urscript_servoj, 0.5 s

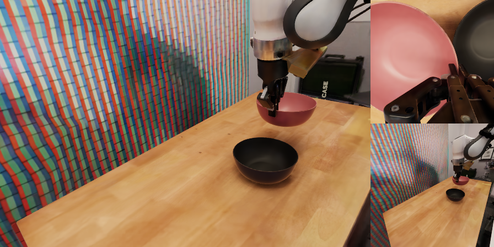R joints 40 13 -26 -131 -10 142 15, 522 94 158, 3 -20 -98, -12 97 -20, 3. Camera 185 682 450, 70 -56 -43, -65 -75 -9
servoj([0.6895, 0.2356, -0.4498, -2.2794, -0.1682, 2.4794, 0.2678])
rq_move(244)

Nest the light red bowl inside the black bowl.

servoj([0.7716, 0.2559, -0.3987, -2.2204, -0.1749, 2.3999, 0.3939])
rq_move(255)
